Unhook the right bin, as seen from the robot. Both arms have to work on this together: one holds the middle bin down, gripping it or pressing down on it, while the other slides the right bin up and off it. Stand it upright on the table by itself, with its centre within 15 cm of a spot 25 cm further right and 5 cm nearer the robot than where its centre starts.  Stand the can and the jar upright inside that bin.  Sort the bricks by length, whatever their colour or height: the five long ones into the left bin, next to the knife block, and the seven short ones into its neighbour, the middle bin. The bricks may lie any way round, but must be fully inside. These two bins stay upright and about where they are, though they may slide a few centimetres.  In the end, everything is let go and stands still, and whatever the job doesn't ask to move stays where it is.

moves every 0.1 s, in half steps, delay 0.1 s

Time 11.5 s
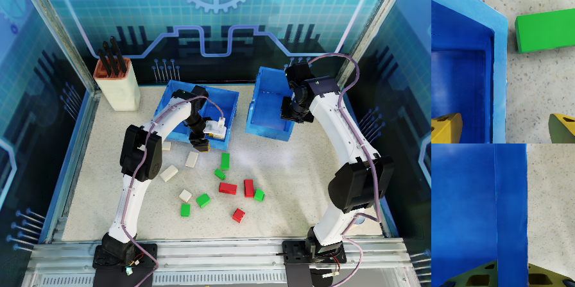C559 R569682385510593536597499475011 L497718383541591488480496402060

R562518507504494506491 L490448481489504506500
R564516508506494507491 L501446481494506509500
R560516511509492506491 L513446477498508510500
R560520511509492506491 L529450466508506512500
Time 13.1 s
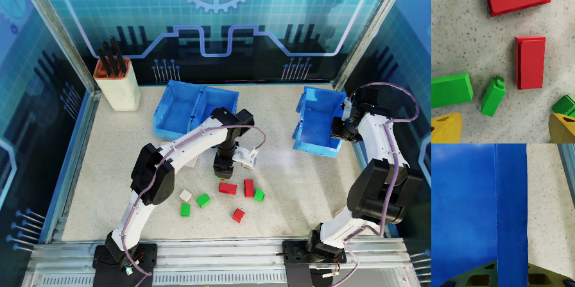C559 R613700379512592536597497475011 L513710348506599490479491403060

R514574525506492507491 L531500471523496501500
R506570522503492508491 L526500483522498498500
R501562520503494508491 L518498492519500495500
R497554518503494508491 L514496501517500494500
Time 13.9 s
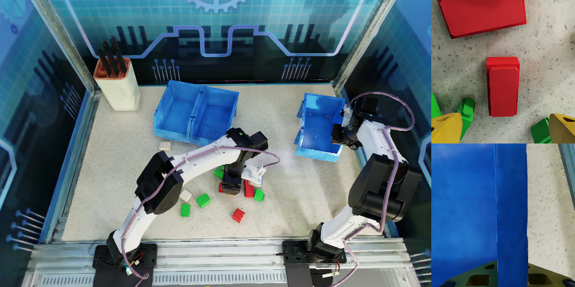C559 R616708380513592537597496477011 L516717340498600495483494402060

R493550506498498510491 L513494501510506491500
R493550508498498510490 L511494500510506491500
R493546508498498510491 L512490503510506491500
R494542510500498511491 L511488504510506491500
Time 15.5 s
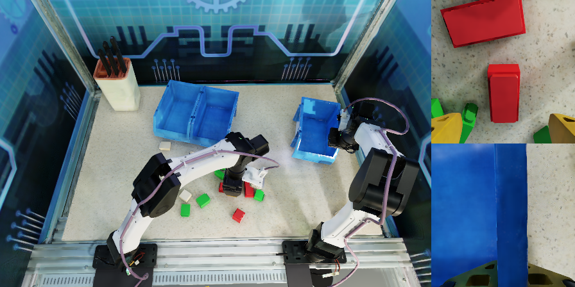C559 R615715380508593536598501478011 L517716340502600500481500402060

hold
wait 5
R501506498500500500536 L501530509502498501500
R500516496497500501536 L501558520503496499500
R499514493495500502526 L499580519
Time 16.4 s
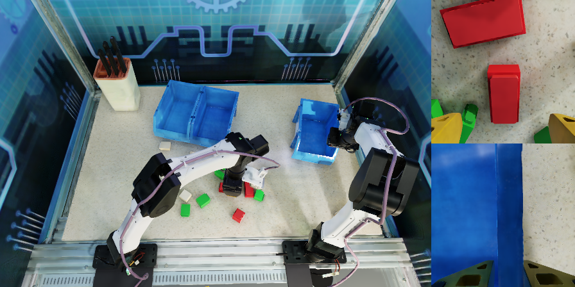C559 R615715381507592537598501479045 L517719339501600500481500402060

R497512486492502503500 L500588517502496501500
R497486480492502503500 L500582515
R494464472490502503500 L499576513
R492448467488502502500 L498564510499496502500
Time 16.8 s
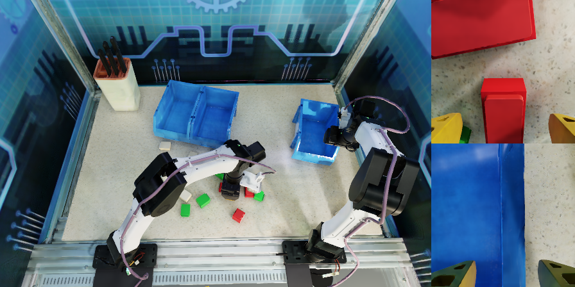C559 R615712383507592539598501479046 L516728340501600500481500402060

R488438459488502504500 L497554507
R490428460488500502500 L497542507499496504500
R489420463490500503500 L491534505498496506500
R464432462493492501500 L493530506498496506500
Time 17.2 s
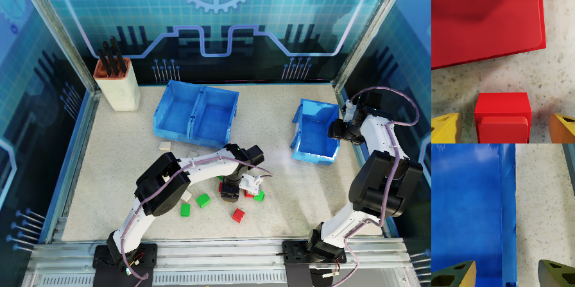C559 R616701384507592539598501479046 L516732340501600500481500402060

R436450455491484501500 L493526506498496506500
R415482443488474504500 L493526506499496504460
R405500441486466503500 L495526507499496504460
R410516434486462503500 L501510503499498502460
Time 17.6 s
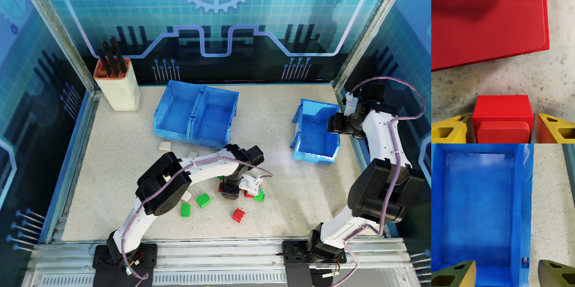C559 R608693383504591542599501488046 L516733340501600501482501402031

R414526429483458504500 L507498494498500499470
R416526430484454502512 L504498491496500500470
R417522433487452501512 L500500489495500502470
R415522432487450501523 L487474499496498505490
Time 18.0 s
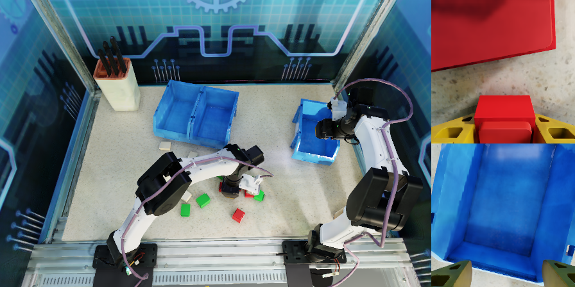C559 R597695378495592540600502508057 L516733340501600501482501402031

R421520434487452501517 L478452506496496505490
R439520441487464501509 L477450508496496505490
R448522443487468501500 L480438513
R453522440487472501500 L483434510499498502490
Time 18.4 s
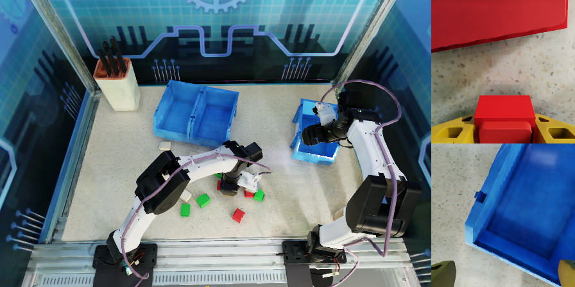C559 R588696375488592538596502527074 L513730342499600499484499401031

R451520440487472501500 L487430510501498498490
R455518441487474501500 L488432508
R462518448489478500500 L491434507501500496490
R470520451487480499500 L497432507503500493490
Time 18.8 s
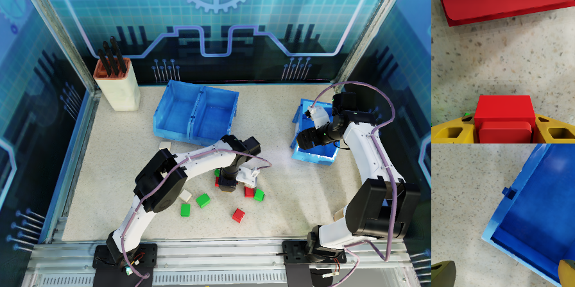C559 R583696373484592537593501538074 L512727345498600499487498401031

R474522453487482499500 L501432507504500491490
R475520455489484500500 L501432507504498489490
R475522455489484500500 L504430510507498488490
R474520457490484498500 L504428510508498486490
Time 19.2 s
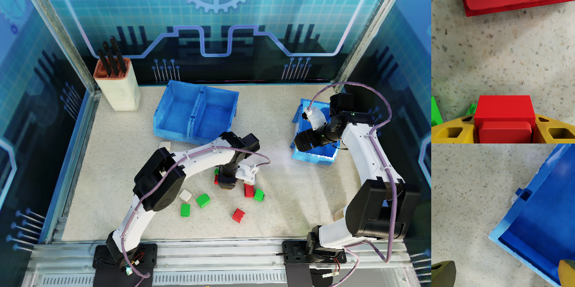C559 R581697372482592536590501543074 L512726346498600499488499401031

R478516459490486498500 L506430507507498488490
R481514460492490499500 L507434505507498488490
R487514463491494501500 L507438503506500490490
R487514463491496501500 L506442500506500491490
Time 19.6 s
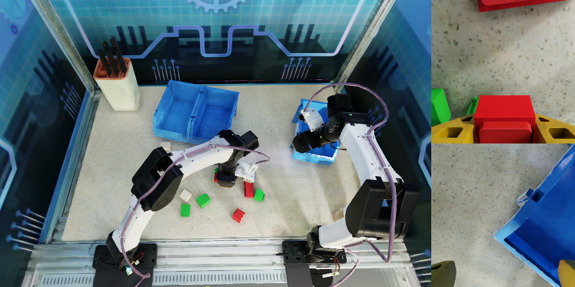C559 R580697372481592535588500547074 L511724347500600500489500401031

R487514463491496501500 L506442500506500491490
R489514463491496501500 L506442500504500491490
R490510470491496501500 L504448500504500491490
R494506478494498500500 L503464499502500494490
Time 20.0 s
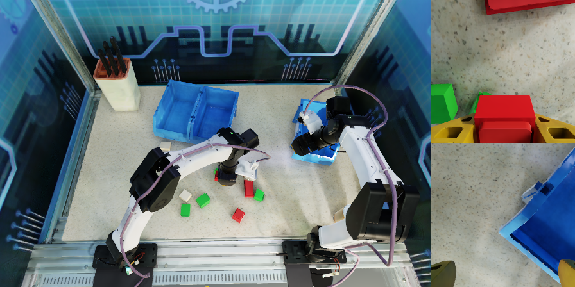C559 R579698369481592534588501548074 L513718348503600503489503401031

R496508483494498500500 L500488496
R498506488 L500504496
R500504494 L500510496
L501510498
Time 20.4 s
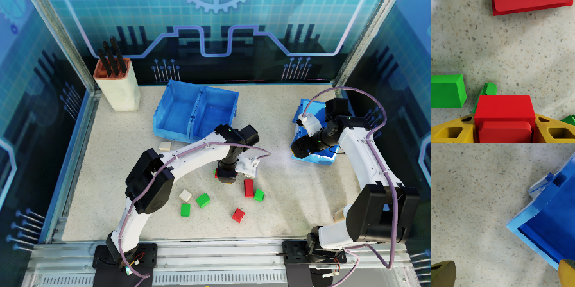C559 R579699367480593531587502549074 L512715348504600504489504401031

L501510498
L503510499
L501510498
L501510498
L500510500
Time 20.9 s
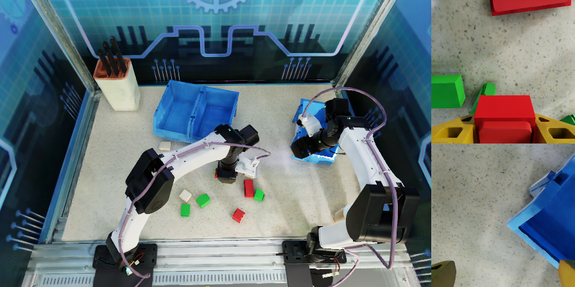C559 R578699367480593531587502549074 L512715347504600503489504401031

L500510500
L500508500
R475506486497486501500 L491488518502488494490
R449510471494472504500 L481468538504478489490
R432512464496460505500 L476452559509468482490
R430508466498456506500 L478436571516462476490
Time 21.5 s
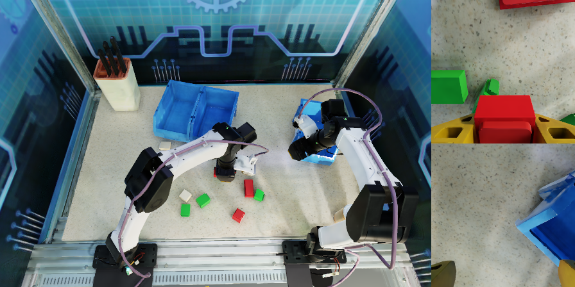C559 R573701365477593527581504558074 L509715351505600502496502400031

R433504469500456504500 L484420573522462472490
R434502471502456505500 L488410573524462471490
R433508469500456506500 L486412572524462471490
R433512469498456506500 L483416575522462472490
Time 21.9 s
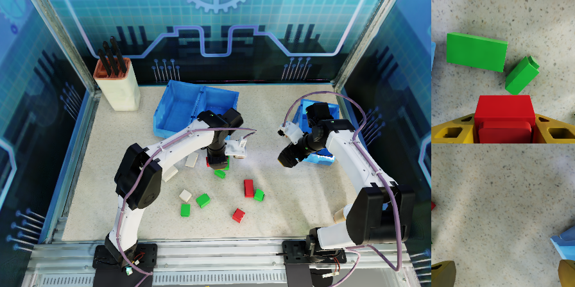C559 R562702361470593521566504575074 L503709361511599509516507402031

R433516469498456506500 L483418580524462471490
R432522471495456507500 L484414584525462469490
R433522473495456507500 L484412584527462470490
R433520478498456506500 L483408586529462471490
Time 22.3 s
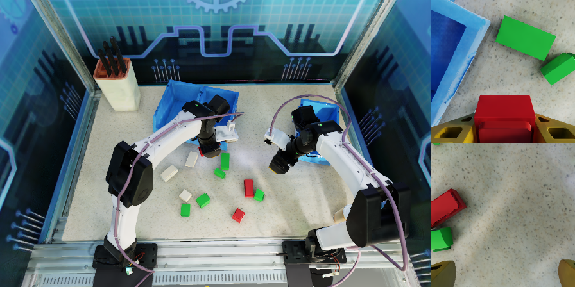C559 R551703356465593514547505588074 L497704371515598516535510407031

R429514485501456507500 L482414588529462471490
R426506492505456509500 L482420590529462471490
R426508492504456510500 L480430593526462472490
R423508493504456510500 L481438596526462474490
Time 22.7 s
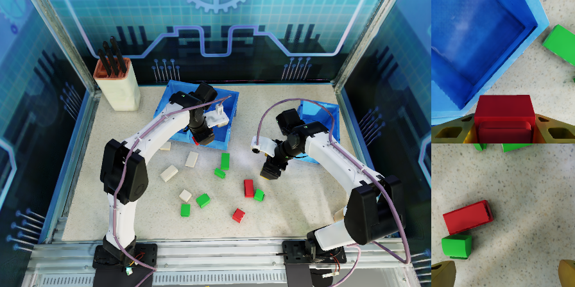C559 R541706351461592504524506597074 L490699382518595525553512416031

R422506497506456511500 L482438598528462472490
R418504500508456512500 L480446598526462474490
R418504500507456514500 L478454599526462474490
R416506499507456514500 L478456603526462474490
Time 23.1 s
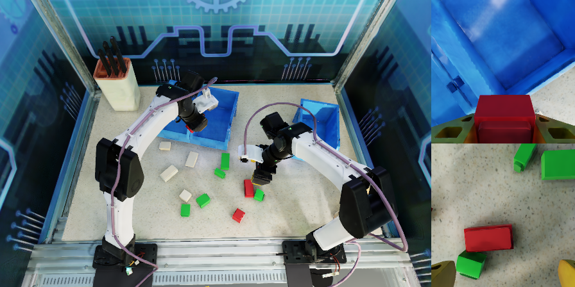C559 R531708347459591495501506600074 L484693393521591536569513428031

R418508495506456513500 L477464607527464474490
R419510492504456512500 L476466609527464476490
R421512488501458513500 L473468610529462477490
R423514482499458513500 L473466612533462477490
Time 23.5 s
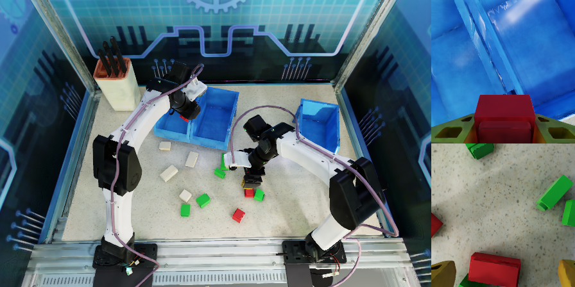C559 R520710343459590486478506597074 L477691405521586546581511443031

R427516477497456512500 L470468613535460477490
R429516474496456509500 L469470617537460478490
R428514480500458511500 L470476613535460477490
R429510483502460512500 L470480607535462477490
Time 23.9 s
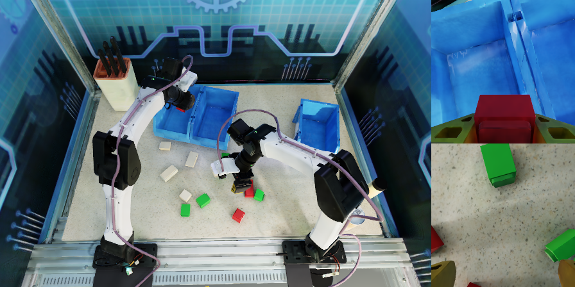C559 R510712339460589477456504590074 L472692417520581555591506458031

R431514483502466512500 L476484598535466477490
R432516486502474512500 L482486590535470482490
R446518489498482510500 L488490573529476486490
R454518497499490508500 L492510553521482491490
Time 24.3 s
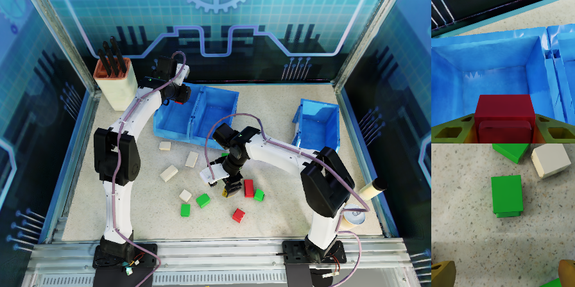C559 R502714335462588472443501582074 L469692426520573565595501470031

R462516504499494508500 L493520540515486495490
R464514503500496506500 L489524532512488498490
R466514504498498506500 L490522530512488498490
R468512505498498506500 L490516530513488499490
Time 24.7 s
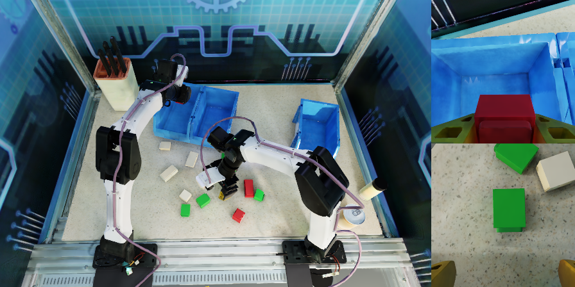C559 R499716333462588471440500580074 L469697428520573565596499472031

R470512505498500506500 L490514530513490501490
R472512506498500506500 L490514530513490501490
R473514504 L491514529511490500490
R473514504 L490514526511490500490
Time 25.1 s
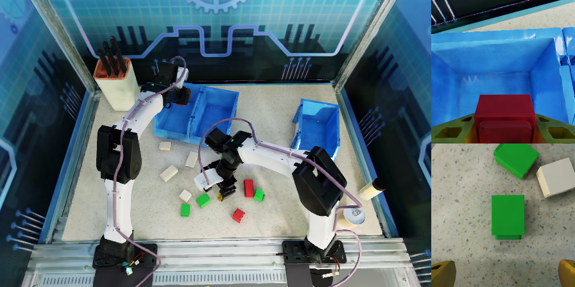C559 R498717333462588471439500579074 L469699428519573565596499473031

R477514504 L490508526511490500490
R479512504 L490504526513490501490
R481510505 L491500527513490501490
R483510506495502502500 L491500527513490501490
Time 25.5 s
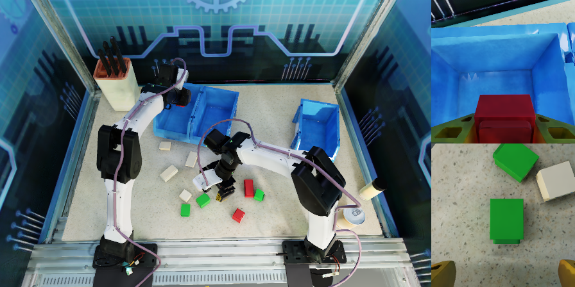C559 R497717333461588471439499579074 L468701428519574565596499473031

R483510506495502502500 L491498527513492501490
R483508504 L491498527513492501490
R488502504 L493498523511492500490
R493496501 L495496517509494499490
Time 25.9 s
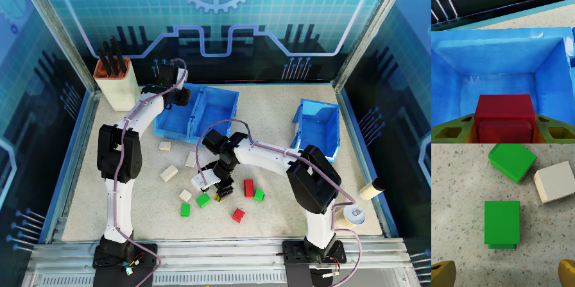C559 R495719333461587470439500579074 L468701430517572567597500475031

R495496502 L497492512506496500490
L499492508
L500494504
L502496501
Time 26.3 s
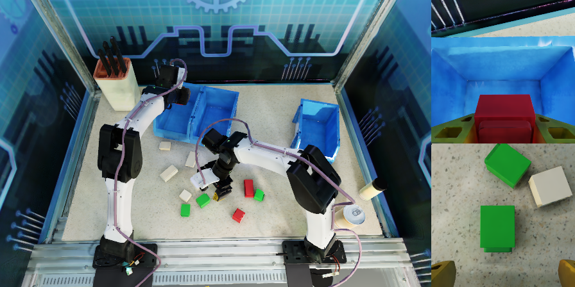C559 R494718334460586470439500580074 L467701431515570569597501477031

L502496501
L502496501
L502494501
L502496501
L502496501
L502496501
L502494501
L502494501
R494524489 L504512517
R485548479504500501500 L508532533495500502490
R484568470503502499500 L510556540499500502490
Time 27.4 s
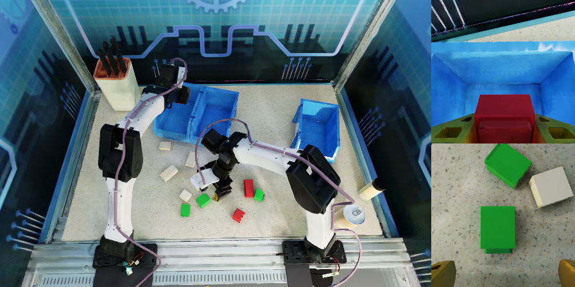C559 R493720333459586470439499579074 L468701434516569571597501477031

R488576470500502496500 L509572532502500501490
R492566482500504494500 L506580513
R493554491501506496500 L506576513
R499542493503506497500 L505576509502500501490
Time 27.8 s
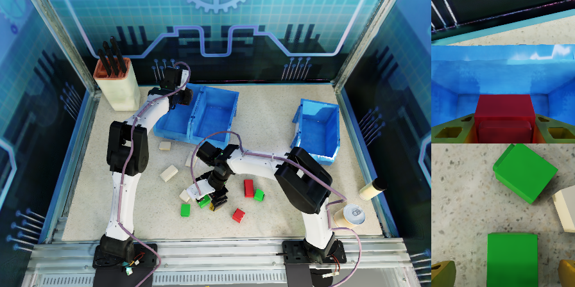C559 R491729327461586468439502579074 L469712438516569570597501477031

R503538493502504494500 L504578506
R509528495502502494500 L506568502497500501490
R512522498503502493500 L504558500
R515518500503502493460 L503544497497500501514
